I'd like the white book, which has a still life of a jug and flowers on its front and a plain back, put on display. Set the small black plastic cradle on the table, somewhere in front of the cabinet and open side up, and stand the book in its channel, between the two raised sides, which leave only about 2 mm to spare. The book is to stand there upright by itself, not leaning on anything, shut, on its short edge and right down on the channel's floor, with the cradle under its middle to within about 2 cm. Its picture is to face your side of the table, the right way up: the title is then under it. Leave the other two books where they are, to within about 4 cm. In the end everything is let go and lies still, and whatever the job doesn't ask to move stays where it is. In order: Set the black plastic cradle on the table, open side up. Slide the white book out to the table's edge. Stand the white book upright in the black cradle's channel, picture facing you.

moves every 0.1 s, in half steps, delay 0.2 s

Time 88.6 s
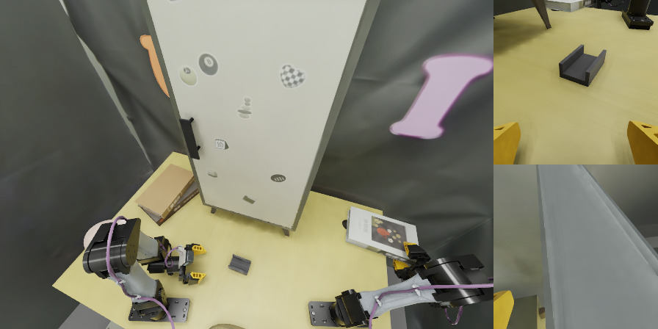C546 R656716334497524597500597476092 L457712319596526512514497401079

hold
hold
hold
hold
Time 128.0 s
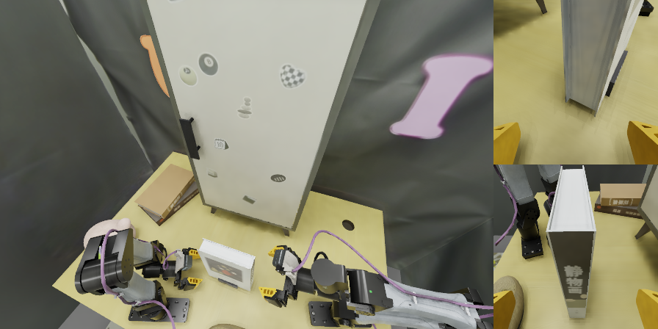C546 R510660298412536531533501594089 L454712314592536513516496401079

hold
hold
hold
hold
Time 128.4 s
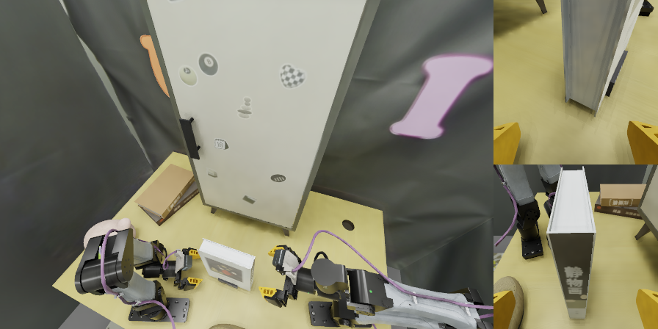C546 R510660298412536531533501594089 L454712314592536513516496401079

hold
hold
hold
hold
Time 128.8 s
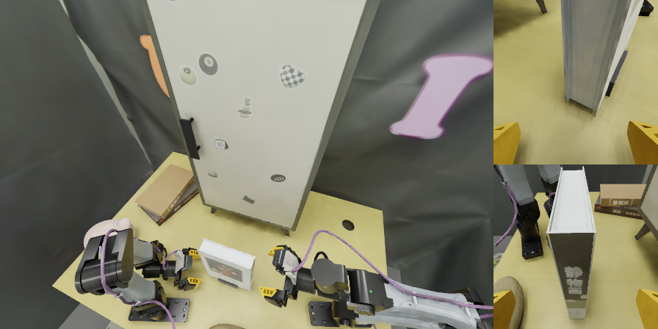C546 R510660298412536531533501594089 L454712314592536513516496401079

hold
hold
hold
hold
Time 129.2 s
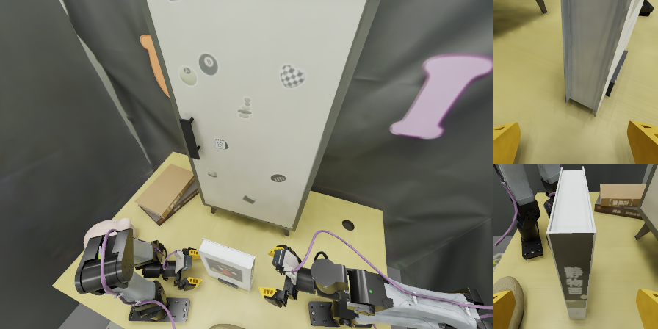C546 R510660298412536531533501594089 L454712314592536513516496401079

done
